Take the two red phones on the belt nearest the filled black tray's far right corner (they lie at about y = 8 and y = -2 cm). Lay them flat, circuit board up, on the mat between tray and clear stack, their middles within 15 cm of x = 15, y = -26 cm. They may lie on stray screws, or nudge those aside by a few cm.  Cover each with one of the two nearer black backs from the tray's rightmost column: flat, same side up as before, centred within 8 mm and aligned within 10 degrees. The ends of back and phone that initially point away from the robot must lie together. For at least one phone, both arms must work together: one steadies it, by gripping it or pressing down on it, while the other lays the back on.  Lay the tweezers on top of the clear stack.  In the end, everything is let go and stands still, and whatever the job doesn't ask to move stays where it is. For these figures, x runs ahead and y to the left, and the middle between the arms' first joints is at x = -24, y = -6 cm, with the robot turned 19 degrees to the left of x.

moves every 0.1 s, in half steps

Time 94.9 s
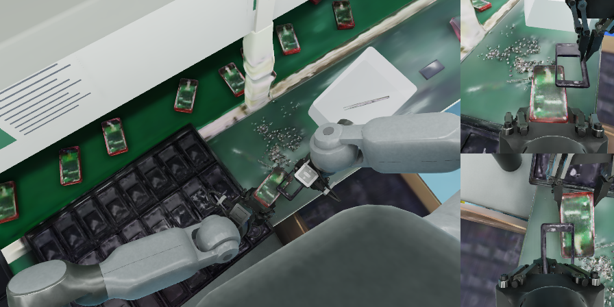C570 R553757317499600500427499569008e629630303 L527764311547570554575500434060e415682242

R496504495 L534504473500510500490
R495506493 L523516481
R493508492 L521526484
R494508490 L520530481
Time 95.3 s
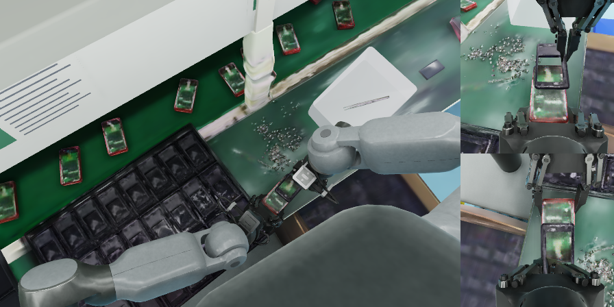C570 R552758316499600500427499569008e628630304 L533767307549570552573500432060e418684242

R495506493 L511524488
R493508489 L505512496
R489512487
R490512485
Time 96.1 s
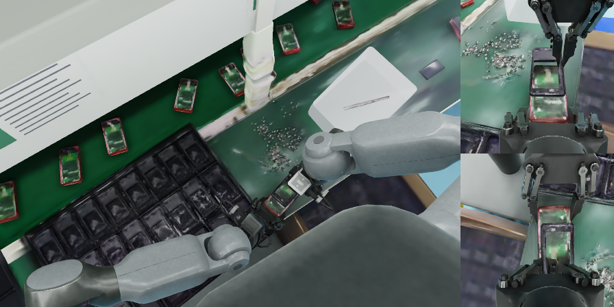C570 R549761313499600500427499569008e625630308 L534769306549570552573500432060e420685242

R493508492
R494508490
R497506494
R499504495
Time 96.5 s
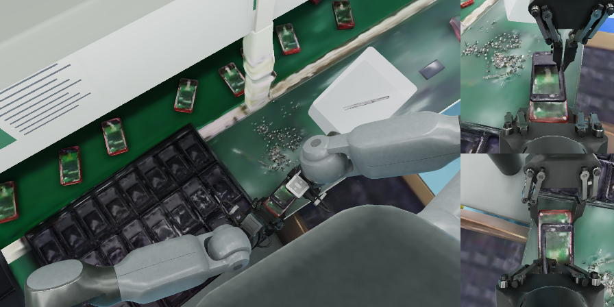C570 R548762312499600500427499568008e623631310 L534769306549570552573500432060e420685242

R498502499
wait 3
R498502496
R497504494
R496506491500502500493
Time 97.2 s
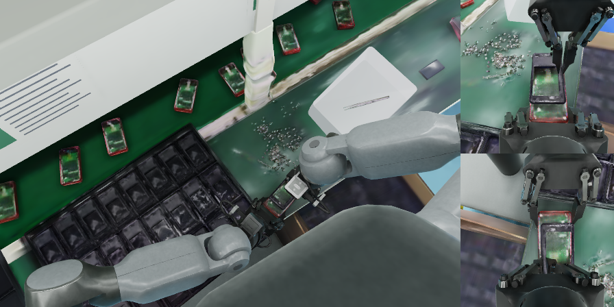C570 R548763312499600500427499569008e622631311 L534769306549570552573500432060e420685242

R496504491
R494504490
R492504491
R493504489
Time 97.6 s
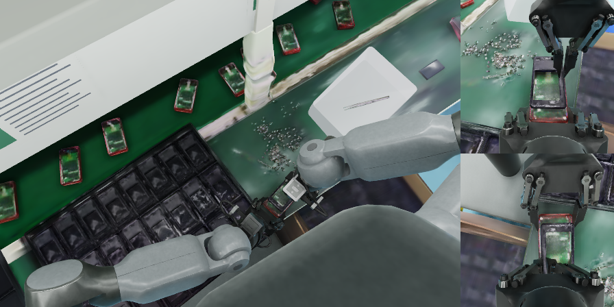C570 R547764310499600500428499569008e621631312 L534769306549570552573500432060e420685242

R493504492
R493504492
R493504492
R493504492
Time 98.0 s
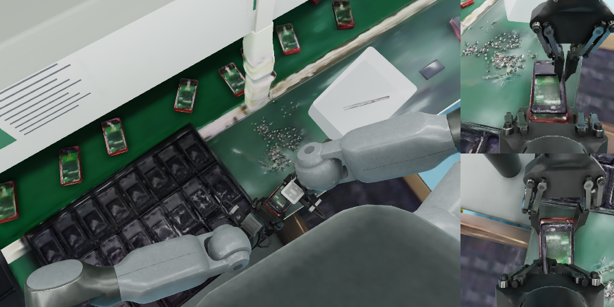C570 R546765309499600500428499569008e619632313 L534769306549570552573500432060e420685242

R493504492
R496504495
R497504498
R498504499
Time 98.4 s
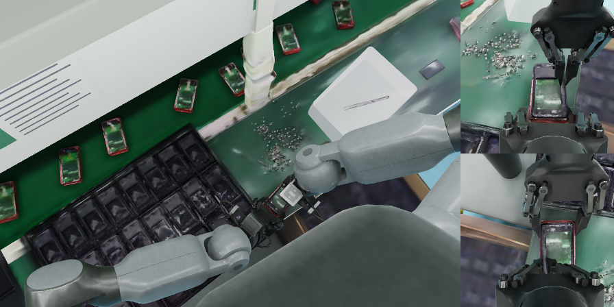C570 R546766308499600500428500569008e618632314 L534769306549570552573500432060e420685242

R497504501
R499504502
R499504502
R500500500
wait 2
R500496500
hold
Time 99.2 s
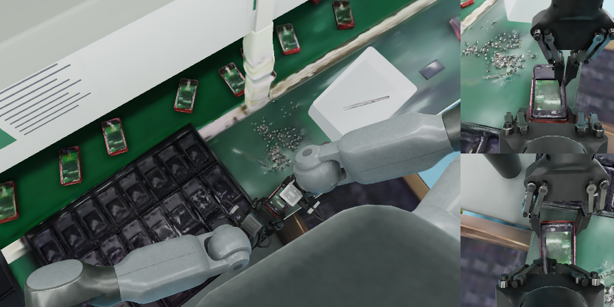C570 R546766308499600500428499569008e618632315 L534769306549570552573500432060e420685242

hold
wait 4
R500498500500500500514
R500498500500500500511
R500486500500500500508
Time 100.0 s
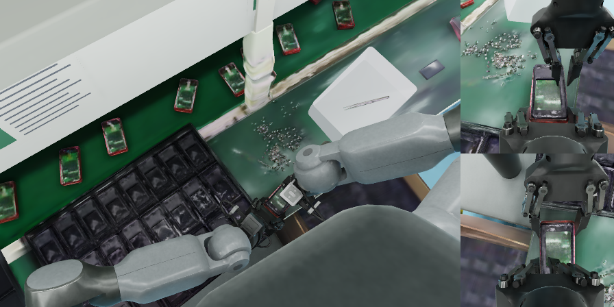C570 R546765308499600500428500569018e619632314 L534769306549570552573500432060e420685242

R500476500
R497466501
R499460502
R498474503
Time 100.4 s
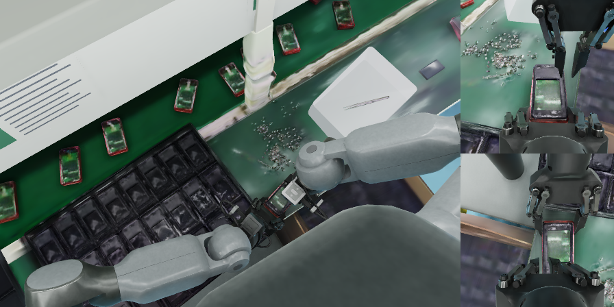C570 R546759307500600500428500569018e622631311 L534769306549570552573500432060e420685242

R495490504
hold
hold
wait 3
R500500500500500500540 L500500500500500500516
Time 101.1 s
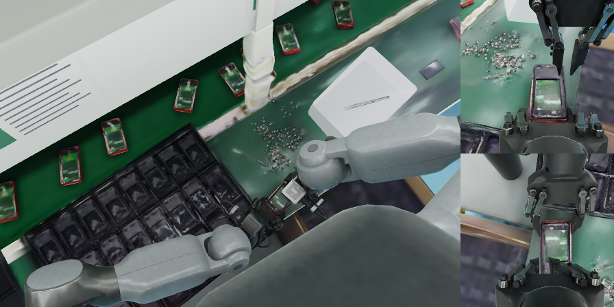C570 R546759308499600500428499569024e623631310 L534769306549570552573500432061e420685242

R500500500500500500540 L500500500500502500516
R500500500500500500540 L500500500500502500513
R500500500500500500539
R500500500500500500527
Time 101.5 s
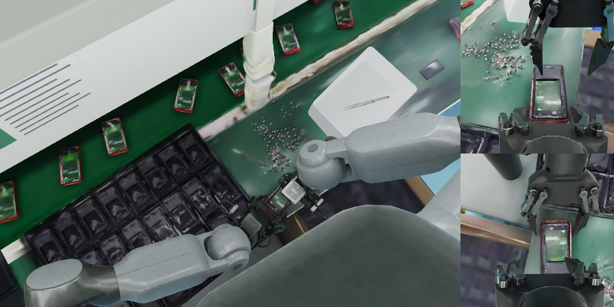C570 R546759308499600500428499569078e623631310 L533769306549570552573500431074e419685242

R500500500500500500514
hold
hold
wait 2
R484498516503496499500 L490482490
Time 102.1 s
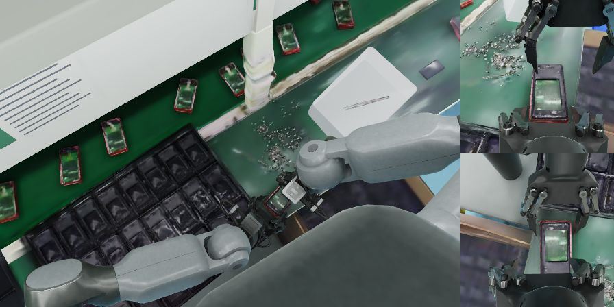C570 R545758308499600500427499569086e622630311 L533769305549570552573500431074e419685242

R469496533506492497500 L480466479
R457494547511488497500 L467460474500496500500
R452494548512488495500 L462458474
R449494549512488495500 L454466476499492497500
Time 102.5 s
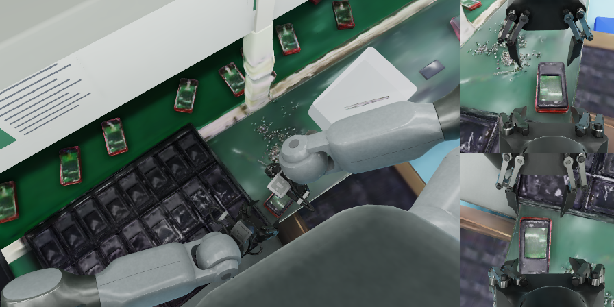C570 R538757317502600507423497564086e612630320 L526762300548570553574500433074e411681237

R446496550511486497500 L445472483501488498500
R449496549512486495500 L444478482500488500500
R450498552512486495500 L444478482500490500500e459474467
R446498550512486495500 L442478485501490498500e460472466
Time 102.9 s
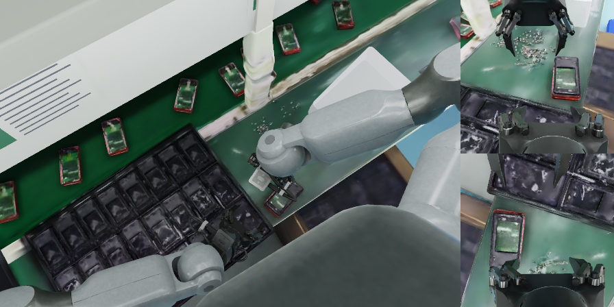C570 R528757327504599515417495556086e600630327 L513758297543570557580500440074e403677229

R448500551512488495500 L441482482500490500500
R447502548512488495500 L442482481498488499500
R450504547512488495500 L444480482500488500500
R450504547512488495500 L442482485500488500500
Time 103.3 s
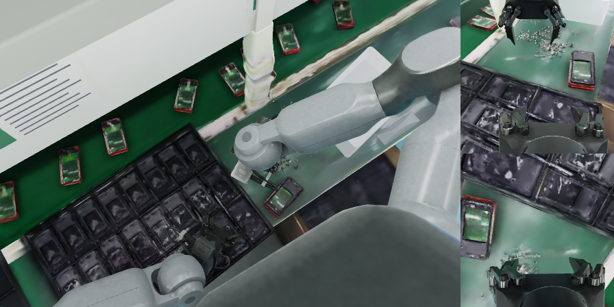C570 R519756336505597522413493549086e590631332 L502755294539570560584500446074e396673221

R450506547512488495500e434494522 L444480484501490498500
R450506547509486496500 L441482482500490500500
R450506547511486497500 L442482481500488500500
R450506552512488495500 L443480483500488500500
